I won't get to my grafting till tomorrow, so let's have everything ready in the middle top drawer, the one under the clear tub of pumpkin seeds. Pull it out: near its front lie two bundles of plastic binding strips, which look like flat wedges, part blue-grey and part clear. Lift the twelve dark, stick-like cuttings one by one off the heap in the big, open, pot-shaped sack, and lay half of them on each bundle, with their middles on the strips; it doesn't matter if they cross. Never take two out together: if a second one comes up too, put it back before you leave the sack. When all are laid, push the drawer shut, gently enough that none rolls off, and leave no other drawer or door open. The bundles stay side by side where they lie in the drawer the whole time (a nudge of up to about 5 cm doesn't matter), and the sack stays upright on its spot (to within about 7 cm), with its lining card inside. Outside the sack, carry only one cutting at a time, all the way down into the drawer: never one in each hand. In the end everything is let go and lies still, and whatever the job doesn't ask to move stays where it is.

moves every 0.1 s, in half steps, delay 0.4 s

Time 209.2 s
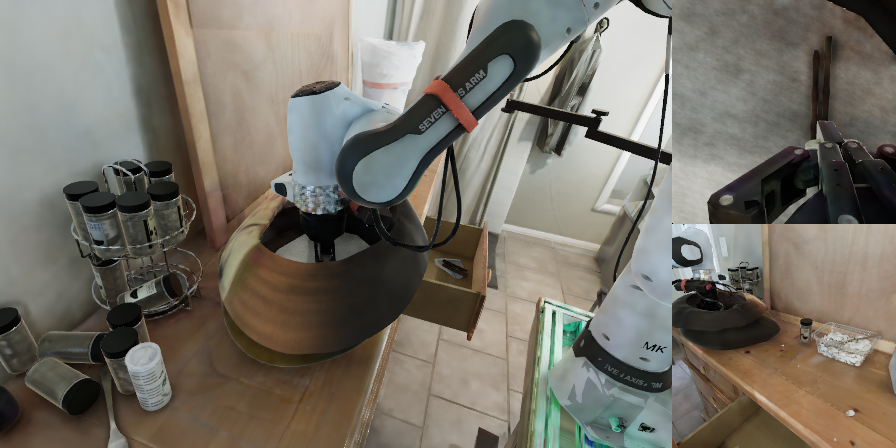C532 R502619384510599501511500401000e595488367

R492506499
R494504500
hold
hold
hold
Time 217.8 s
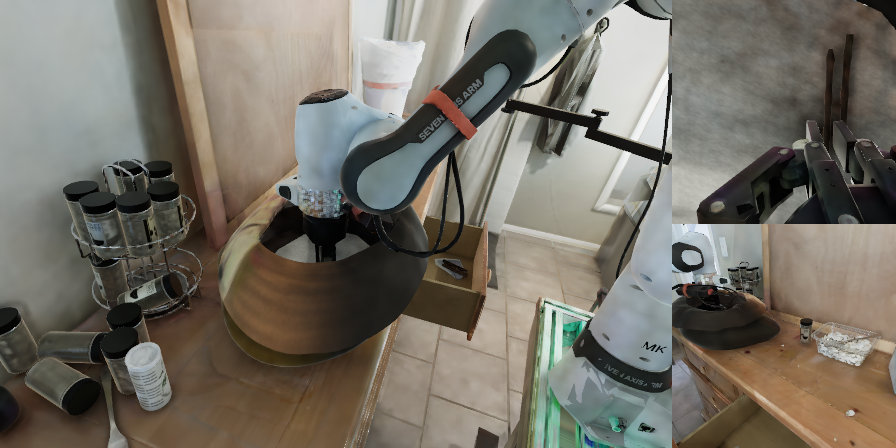C532 R502622386507600501510500401016e595489369

R501512496
R501512496498500499484
R501512496498500499484
R501512496499502497488
R503512499499502497495
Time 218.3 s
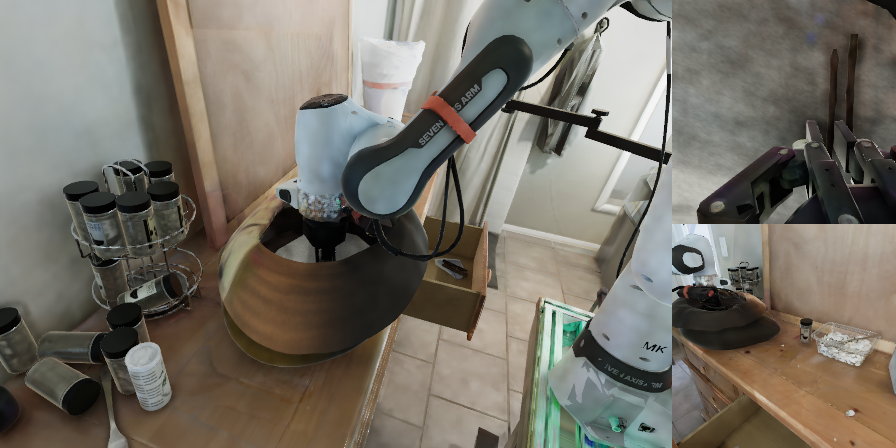C532 R501624387506600501510500401016e594489370

R503510499499500497495
R503510499496500499495
R503510499
R503510499
R503510499
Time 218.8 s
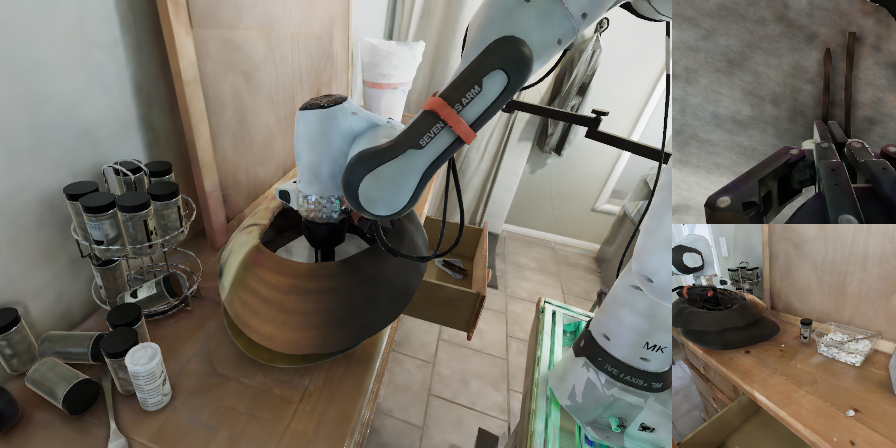C532 R501624386506600501510501400004e594489369

R503510499
R503494499
R503478499
R503460499
R503442499
R504410500
R508384501
R511362498
R512352496500494496495
R516372493500494496495
R516394491497494497495
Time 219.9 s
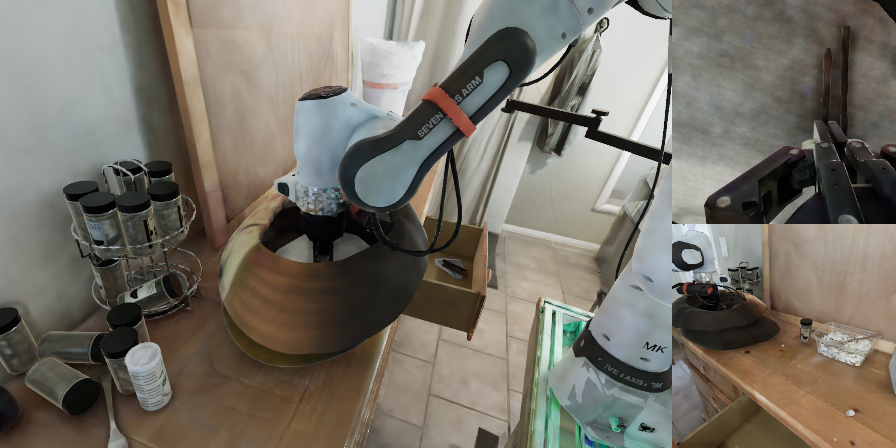C532 R500619386506600500508500400004e596488368

R517432489495494496495
R517458489495494496495
R515476489493494495495
R513482488493494495495
R513482488493496495495
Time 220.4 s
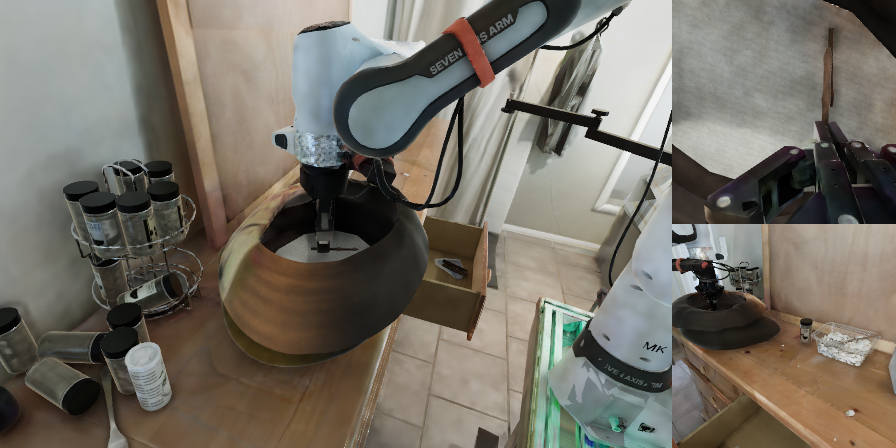C532 R500600387505600503508502400004e603485359

R513482490493496495495
R509480493494496498495
R506482496
R503488497
R503494499
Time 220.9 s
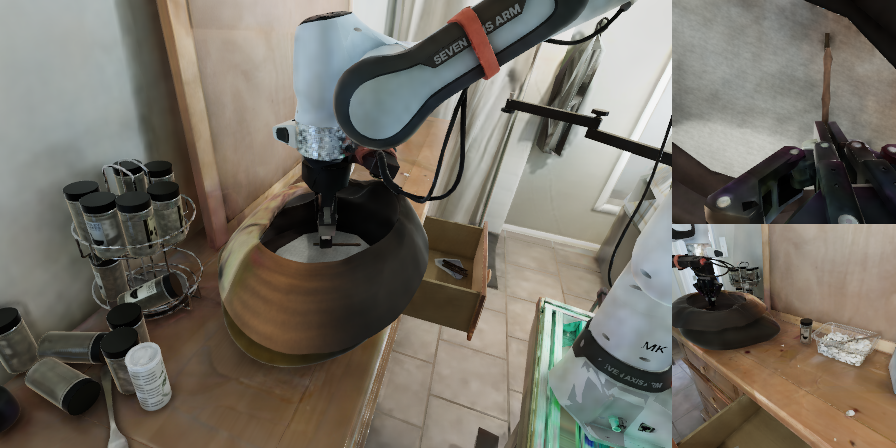C532 R501598387506600502508501400004e604484357

hold
hold
R500504500
R500504500
R500504500
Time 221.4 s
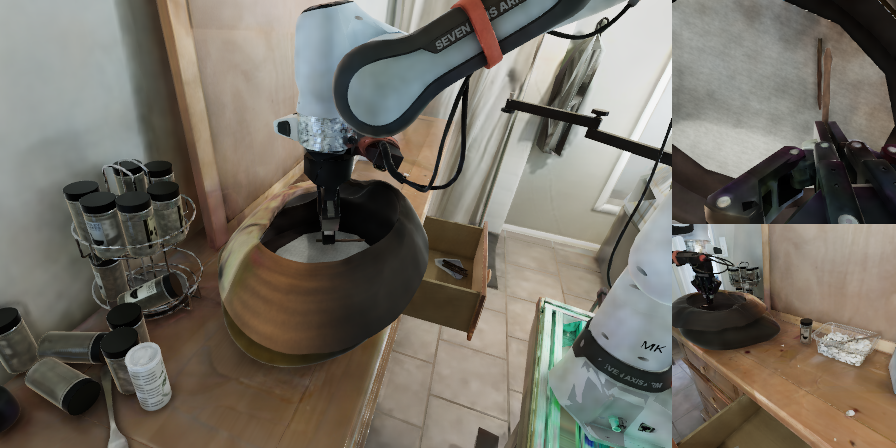C532 R501595386507600500510499400004e606484356

R500504500
R500504500
R500504500
R500504500
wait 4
R499476504
R502450507
R516406525
R531368542
R561372580501506503495
R585394606501516509495
R607440627500520511495
R621476637498522510495
R627502637496522509495
